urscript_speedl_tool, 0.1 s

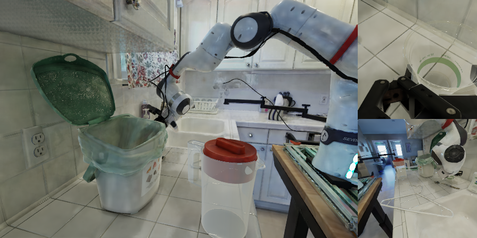R -197 304 805, -74 58 -34, -42 0 91, 81. Camera 370, 0 22 97, 100 -1 0

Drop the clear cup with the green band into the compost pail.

speedl(in_tool([0.076, -0.015, -0.102, -0.03, 0.02, -0.02]), a=5)
rq_move(24)
